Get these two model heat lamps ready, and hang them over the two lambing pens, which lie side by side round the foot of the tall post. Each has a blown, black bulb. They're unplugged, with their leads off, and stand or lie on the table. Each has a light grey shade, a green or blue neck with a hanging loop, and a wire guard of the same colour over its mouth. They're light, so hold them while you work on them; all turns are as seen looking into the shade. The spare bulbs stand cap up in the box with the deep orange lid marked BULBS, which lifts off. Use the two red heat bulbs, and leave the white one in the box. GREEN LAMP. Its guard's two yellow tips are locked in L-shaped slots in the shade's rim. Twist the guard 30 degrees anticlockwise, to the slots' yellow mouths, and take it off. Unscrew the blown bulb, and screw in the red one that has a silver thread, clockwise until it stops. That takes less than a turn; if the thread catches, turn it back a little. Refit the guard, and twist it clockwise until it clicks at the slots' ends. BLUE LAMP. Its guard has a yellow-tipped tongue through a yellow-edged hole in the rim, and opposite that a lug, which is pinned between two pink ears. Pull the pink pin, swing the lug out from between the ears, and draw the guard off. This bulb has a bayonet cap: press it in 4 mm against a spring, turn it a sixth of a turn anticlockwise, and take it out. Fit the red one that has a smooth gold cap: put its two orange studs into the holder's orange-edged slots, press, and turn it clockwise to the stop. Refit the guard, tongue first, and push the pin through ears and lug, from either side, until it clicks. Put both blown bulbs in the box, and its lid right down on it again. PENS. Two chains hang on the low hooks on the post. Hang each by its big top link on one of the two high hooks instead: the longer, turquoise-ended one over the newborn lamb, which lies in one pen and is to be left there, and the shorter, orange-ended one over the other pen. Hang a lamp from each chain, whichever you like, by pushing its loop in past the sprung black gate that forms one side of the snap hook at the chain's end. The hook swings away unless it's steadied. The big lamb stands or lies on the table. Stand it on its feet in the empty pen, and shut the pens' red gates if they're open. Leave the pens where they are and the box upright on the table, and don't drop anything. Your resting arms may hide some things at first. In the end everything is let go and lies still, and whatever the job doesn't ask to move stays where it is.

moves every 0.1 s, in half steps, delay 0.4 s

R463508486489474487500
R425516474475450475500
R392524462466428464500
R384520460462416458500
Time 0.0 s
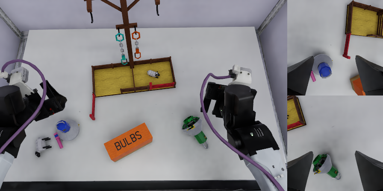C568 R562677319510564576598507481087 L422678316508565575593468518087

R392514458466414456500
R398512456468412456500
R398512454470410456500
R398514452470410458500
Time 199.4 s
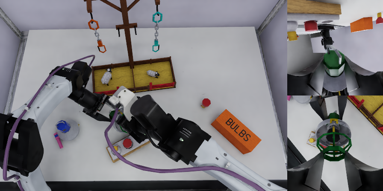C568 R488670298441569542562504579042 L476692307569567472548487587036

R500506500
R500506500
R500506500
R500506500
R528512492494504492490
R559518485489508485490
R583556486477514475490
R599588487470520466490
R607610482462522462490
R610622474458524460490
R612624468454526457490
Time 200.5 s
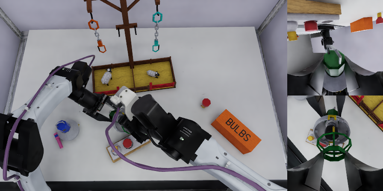C568 R491672298445572541563504577042 L476692307569567472548487587036

R616624458452526455490
R621612446452526455490
R625604439450526455490
R620594432452526457490
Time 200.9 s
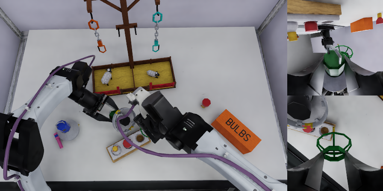C568 R506686297462586533573506569042 L476692307569567472548487587036

R612590430454524459490
R579588442468516470490
R550586459479508481490
R527558475491504489490
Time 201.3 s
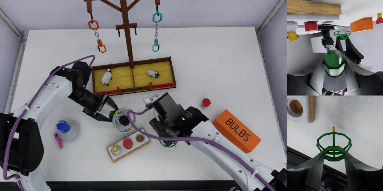C568 R522704292483597516582505557042 L476692307569567472548487587036

R512532493498502494490
R508510498
R510504497
R512504493496500494490
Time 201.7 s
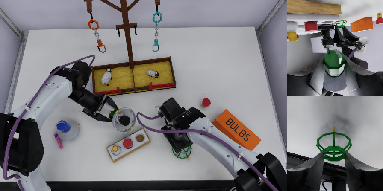C568 R533717285497600500587503549042 L476692307569567472548487587036

R515504489496500494490
R515504489496500494490
R513502491496500496490
R510502493
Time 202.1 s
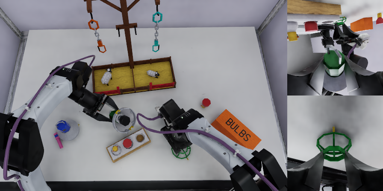C568 R532720286496600501587503549042 L476692307569567472548487587036

R511502491
R508502492
R506502492
R506502492
R506502492498500498519
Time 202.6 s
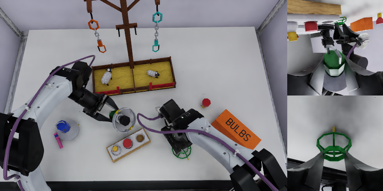C568 R533720286497600501587502549042 L476692307569567472548487587036

R506502494498500498519
R506502494498500498519
R498496502
R494494506
R494494506
R494494506
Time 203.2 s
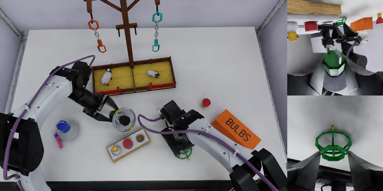C568 R535721284499600500588501548058 L476692307569567472548487587036

R494454506
R494414504
R484372507504504506500
R478346505508508508500
R456346502513528519493
R438356497516546529493
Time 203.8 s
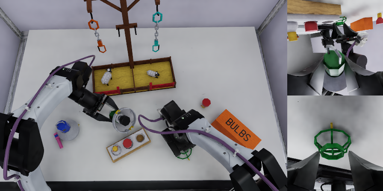C568 R535719284500600498588501548060 L476692307569567472548487587036

R416370499516566543493
R398374506517576553500
R383380516515582565500
R373386523514584575500
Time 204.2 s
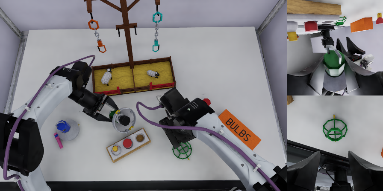C568 R531698289494600507591502542056 L476692307569567472548487587036

R364392529509582585500
R358392538509580593500
R355418544503574596500
R360450542499568598500
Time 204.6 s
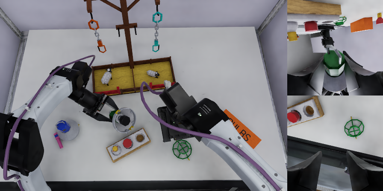C568 R519681290478596520597520511052 L476692307569567472548487587036

R379502546498548576500
R393528552503530556500
R417506548510516541500
R438490537510506529500
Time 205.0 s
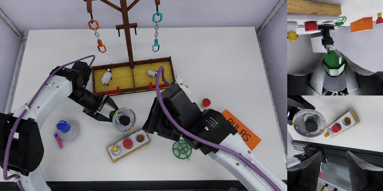C568 R503671294457583535582553477052 L476692307569567472548487587036

R457476522511502521500
R467472514511498517500
R472478508509498515500
R474480507507498512500
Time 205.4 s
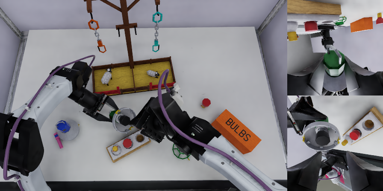C568 R494678297448575541565565462052 L476692307569567472548487587036

R478484505505498510500
R486490503504498506500
R492496502
hold
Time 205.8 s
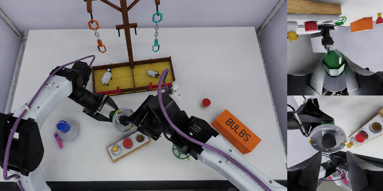C568 R491676300445571543561570463052 L476692307569567472548487587036

hold
R502504498
R502504498
R502504498
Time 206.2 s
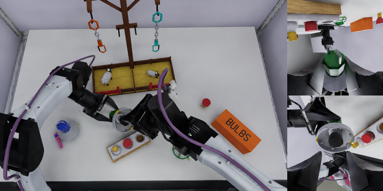C568 R488674300442568545558573465052 L476692307569567472548487587036

R502504498
R502504498
R502504498
R502504498
R502504498
R502504498
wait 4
R494512506504492494500
R487522511509488490500
R483526515513484487500
R479518517515486491500
R479500521516488497500
R479488525516492503500
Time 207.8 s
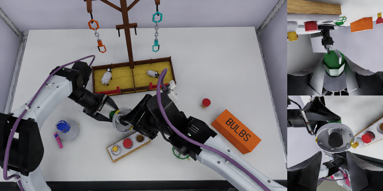C568 R488676300442569544559572465052 L476692307569567472548487587036

R481490525514496503500
R481494525512496503500 L504500496
R481498525510496501500 L504500496
R481496523510498501500 L506498494
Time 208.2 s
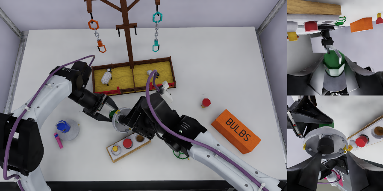C568 R486682300444572541565569469052 L475692307569567472548487587036

R483492523510498503500 L508496492
R483488521510498503500 L509492490
R483486521512498503500 L509490490496500496490
R483486521512498503500 L509490490496500496490
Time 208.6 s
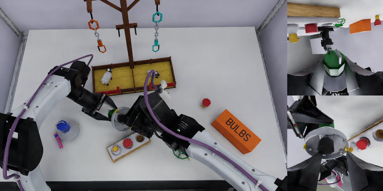C568 R485683301444572541566569470052 L474693308568568473547487587036

R483486521512498503500 L509490490496500496490
R483486521512498503500 L509490490496500496490
R483486521512498503500 L509490490496500496490
R485486521512498503500 L509490490496500496490
R491478518510498503500 L509490490496500496490
R499472514510498505500 L509490490496500496490
R505464510510498503500 L509490490496500496490
R510458505510498503500 L509490490496500496490
R510458507510500505500 L506490492496500496490
R506460508510500505500 L504492494
R501466512510500505500 L498496498
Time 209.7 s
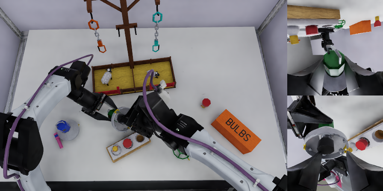C568 R485683301444572541566569470051 L474694308568569473548487587036

R501470514510500505500 L494500502
R501472514510500505500 L494500502
R501472514510500505500 L494500504
R499472512510498505500 L494500504
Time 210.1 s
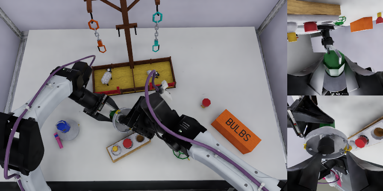C568 R486682300444572541566569470051 L476693307569566471548487587036

R497474512510498505500 L494500504
R497476510508500504500 L494502504
R498480508506500504500 L494504506
R500486506 L494506506
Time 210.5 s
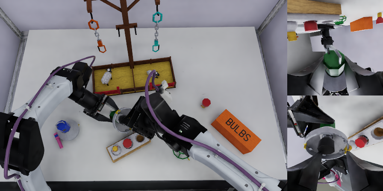C568 R486682300444572541567569471051 L476693307570566471548488587036

R500490504 L494510506
R500496502 L494510506
L494510506
L496510504
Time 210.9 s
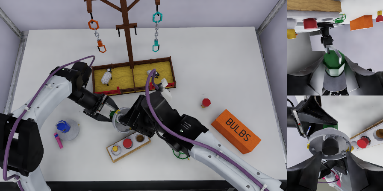C568 R486679301443570542566570473051 L476691306570565471547488587036

L496510504
L498510504
L498508504
L500506504
L500504504
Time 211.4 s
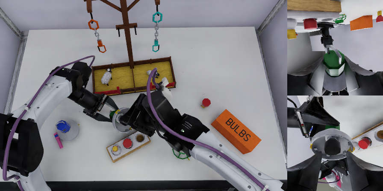C568 R486678302442569543565571474051 L476691306570565471547488587036

hold
hold
hold
R498494502498500498494
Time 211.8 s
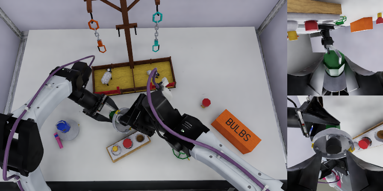C568 R486678302442569543565571474051 L476692307569567471548488587036

R496490506496500498494
R498492506496500498495
R502510500492500496500
R502534496490500491500
R498544496490500491500
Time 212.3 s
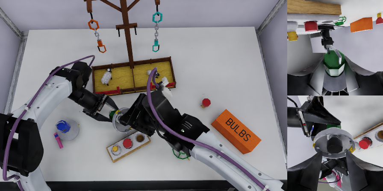C568 R485677302442568544565572475048 L476692307569567472548487587036

R494544498490500491500
R492548502490500491500
R492548506490500491500
R492544508492502494500
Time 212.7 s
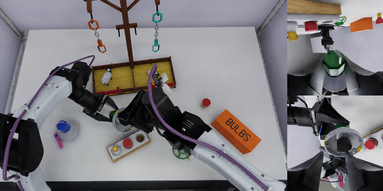C568 R484672303440566545563574476045 L476692307569567472548487587036

R492536506494500496500
R494528506
R496526504
R496526502494500496500
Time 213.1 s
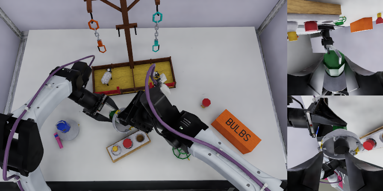C568 R484676304441568544565572475045 L476692307569567472548487587036

R496528500494500496500
R496528500494500496500
R498524500494502496500
R500518500 L502496498
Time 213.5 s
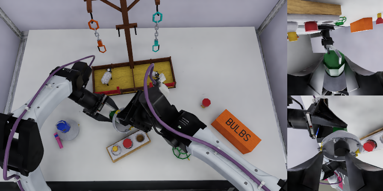C568 R483676304441568544564572475045 L476693307569567472548487587036

R500514498 L502492498
R500512498 L502490498
R500510498 L502490498
R500510498 L504490498
